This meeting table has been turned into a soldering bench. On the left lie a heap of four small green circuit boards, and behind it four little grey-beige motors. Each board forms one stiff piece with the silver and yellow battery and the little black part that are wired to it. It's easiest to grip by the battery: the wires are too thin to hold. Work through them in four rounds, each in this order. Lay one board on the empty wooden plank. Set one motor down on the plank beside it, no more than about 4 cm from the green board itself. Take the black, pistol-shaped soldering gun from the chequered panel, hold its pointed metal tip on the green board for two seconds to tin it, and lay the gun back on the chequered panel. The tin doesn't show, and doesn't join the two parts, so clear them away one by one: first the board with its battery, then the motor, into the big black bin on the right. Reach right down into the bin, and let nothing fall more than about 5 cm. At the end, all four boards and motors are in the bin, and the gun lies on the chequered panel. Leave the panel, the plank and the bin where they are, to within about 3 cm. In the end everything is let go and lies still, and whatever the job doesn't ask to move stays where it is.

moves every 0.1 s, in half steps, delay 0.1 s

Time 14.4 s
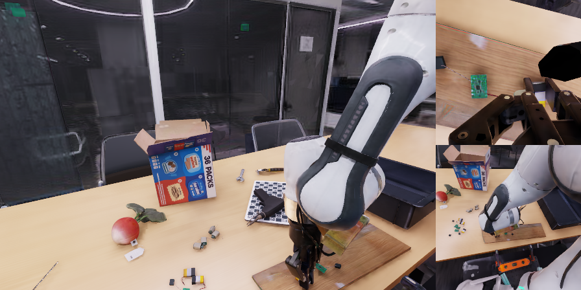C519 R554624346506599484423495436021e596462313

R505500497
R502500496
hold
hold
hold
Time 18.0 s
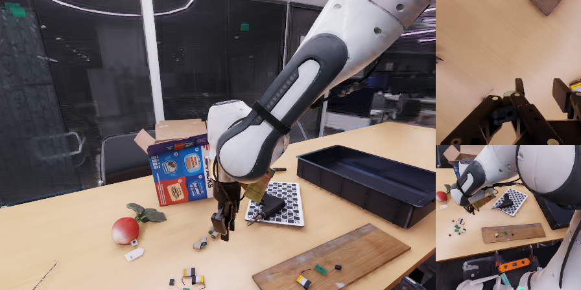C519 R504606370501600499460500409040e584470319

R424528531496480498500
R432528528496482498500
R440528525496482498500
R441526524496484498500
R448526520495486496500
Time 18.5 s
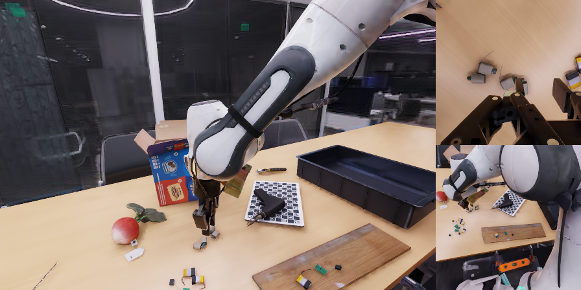C519 R494607375500600501469501405040e579475323

R455528517495488496500
R462528515495488496500
R468528513495490496500
R471526511495490496500
R472526510496492498500
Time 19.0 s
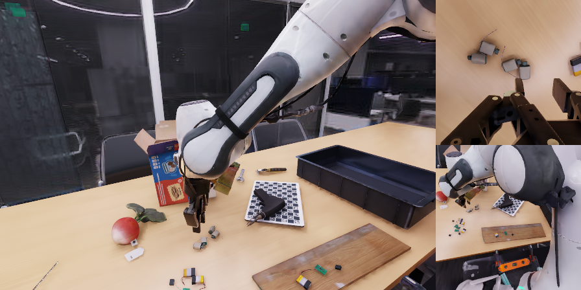C519 R487607378500600502474502403040e575479325

R474526508496492498500
R476526507495492496500
R482526505495492496500
R487526502493494497500
R491526501493496497500
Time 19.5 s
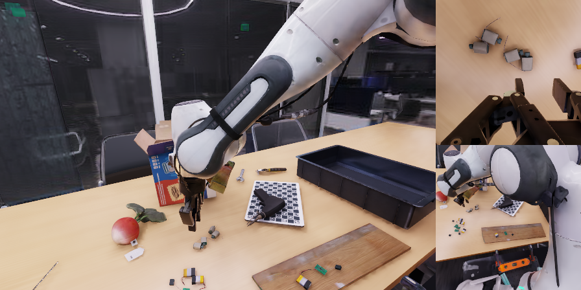C519 R484607379499600503477502403040e574481326

R494526499493496497500
R494526499493496497500
R494526499493498497500
R494524499493498497500
R494518502
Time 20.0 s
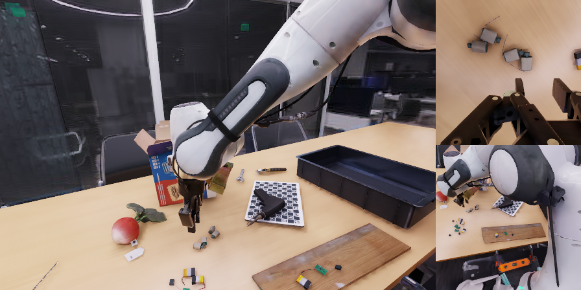C519 R484608379500600501478501402040e573482327

R497508502
hold
R500496500
R500494497
R502496496
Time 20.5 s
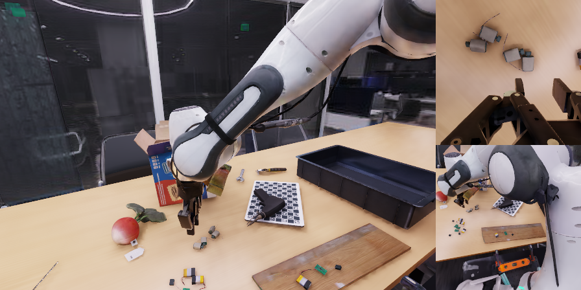C519 R483610380500600499479500402040e572484329

R504496495
R505498497
R505498497
R505498497
R505498497
R505498497
R504508499515502497484
R504518499527502493484
R504540502528502495486
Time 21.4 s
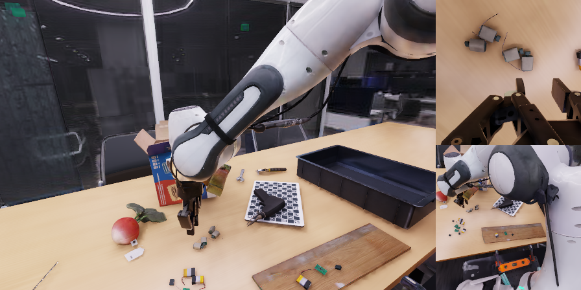C519 R483611380501600501479501402033e572485328

R498552501520502498500
R498558504513502501500
R498550514510502503500
R495548521508502504500
R494542519508502504500
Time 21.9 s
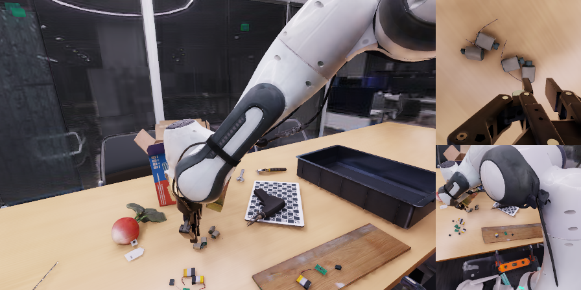C519 R484618378504600508479509403023e568486326

R492538516507502503500
R489534512507502503500
R488532514507502503500
R484532516508500504500
R484532516508500504500
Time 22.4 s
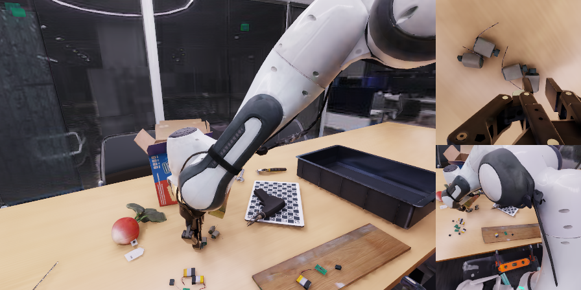C519 R485623379505600508479509403023e567488327

R484530516508500504500
R484524516507502503500
R484518516507502503500
R482514515507502503500
R482514515508502504500
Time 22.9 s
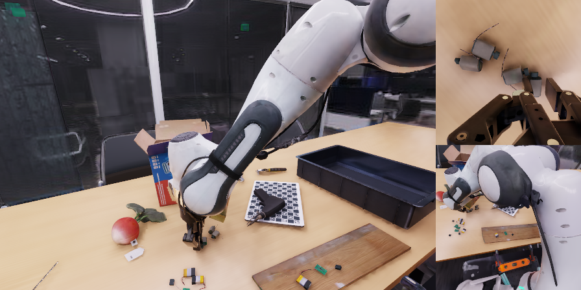C519 R486625379504600508479509403023e567490328

R482514515508502504500
R482514515507502503500
R486514512506500501500
R490512510
R495508506
R497502502
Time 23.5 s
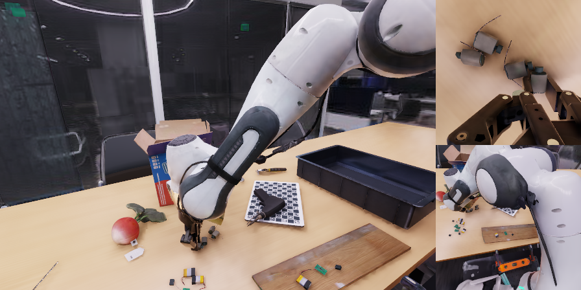C519 R484627381503599511479511403023e565491328

R498496501
R500500500
hold
hold
hold
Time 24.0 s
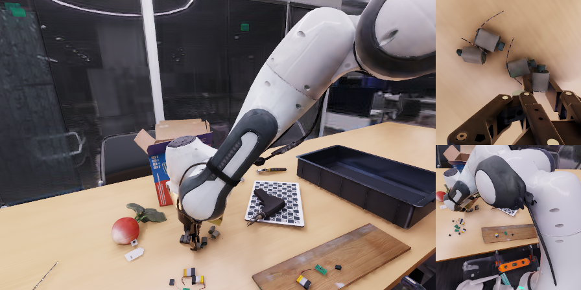C519 R483627381503599512479512403023e565491328

hold
R501472494
R501446492
R499416488
R503392483
R509394479
R516406474
R520438473495500496500
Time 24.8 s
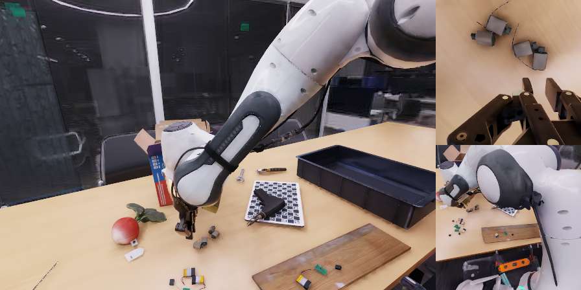C519 R480614383502599514479514403023e567487326

R525464473494500495500
R525480473492502496500
R525486473492502496500
R523486474493500497500
R522484475493500497500
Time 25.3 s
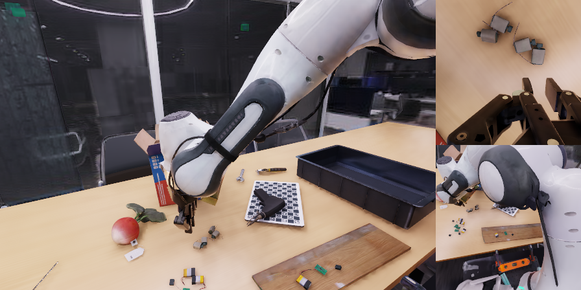C519 R480612382502599514479514403023e569485325

R519484479493500497500
R514484485
R510488493
R504494499
R502502503
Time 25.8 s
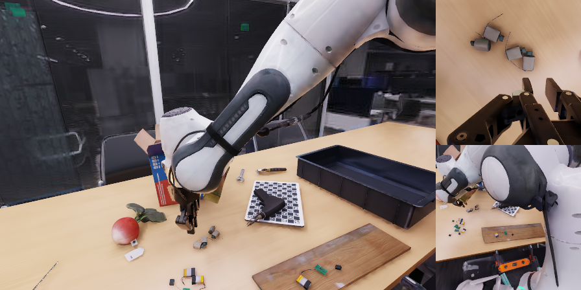C519 R483609379504599511478512403023e570482324

R500506503
R497506502
R494504502
R492504503
R492504503
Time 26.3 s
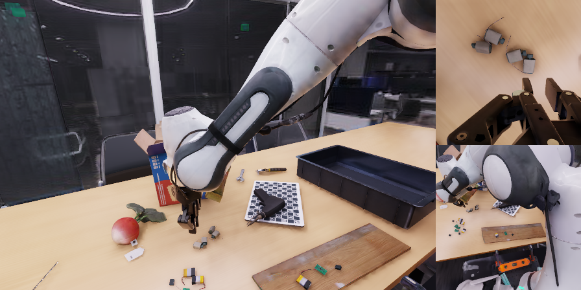C519 R484609379504599511479511403023e571482324

R493504505
R493504505
R493504505
R491518511489496505519
R487530519474494508519
R487546524479494508517
R489556530486496505508
R489562520493498500500
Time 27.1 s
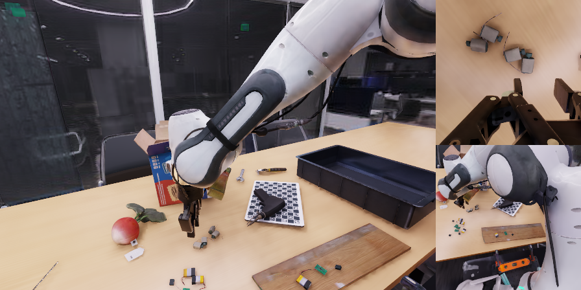C519 R484614381500600501481502402043e571486329

R483558504
R482546498
R483536500
R486528505
R487524506
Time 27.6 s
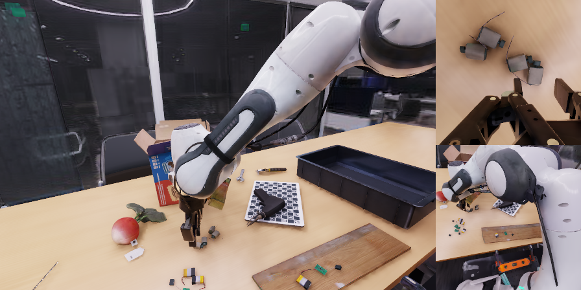C519 R483622381501600499481499402043e569491332

R489522508
R489522508
R489518508
R491518509
R491516509
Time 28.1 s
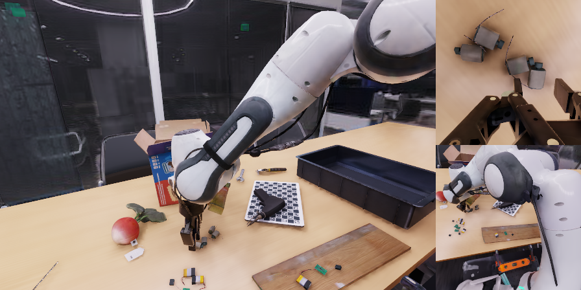C519 R483626381501600498481498402043e568493333

R491512509
R491508509
R492506510
R492504510
R494504509
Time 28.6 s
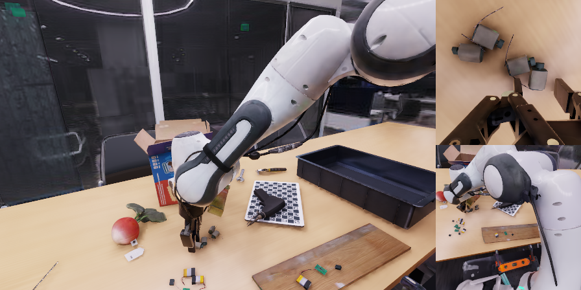C519 R482627381500600498481498402043e567494334

R497504507
R499502506
hold
hold
hold
